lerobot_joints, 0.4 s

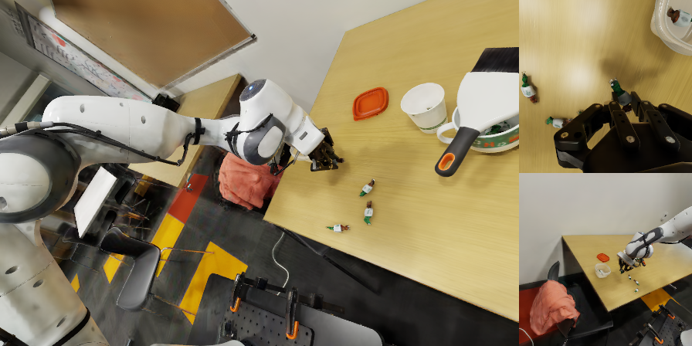R joints -1 39 -13 -115 17 154 63, 579 -150 72, 3 0 -100, 100 -1 3, 24. Camera 214 -519 636, 38 71 -59, 25 -69 -67
{"j1.pos": -1.4, "j2.pos": 38.8, "j3.pos": -12.6, "j4.pos": -114.7, "j5.pos": 17.3, "j6.pos": 154.2, "j7.pos": 62.5, "grip.pos": 28}

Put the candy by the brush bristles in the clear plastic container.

{"j1.pos": 5.2, "j2.pos": 37.7, "j3.pos": -14.5, "j4.pos": -108.8, "j5.pos": 13.8, "j6.pos": 145.3, "j7.pos": 70.6, "grip.pos": 0}
